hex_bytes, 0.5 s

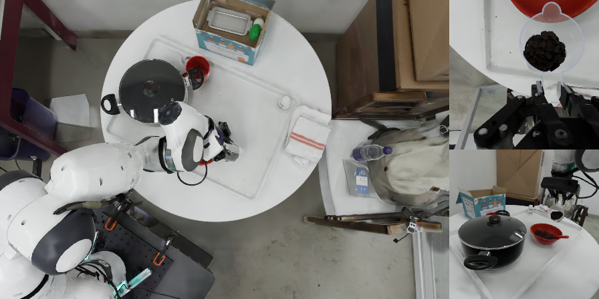R 15 1171 183, 46 88 -13, 24 2 97, 26. Camera 1358, 0 99 15, 100 0 0

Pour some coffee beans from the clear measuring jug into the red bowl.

7FF7FD7FF7FA7FA7FFFEA
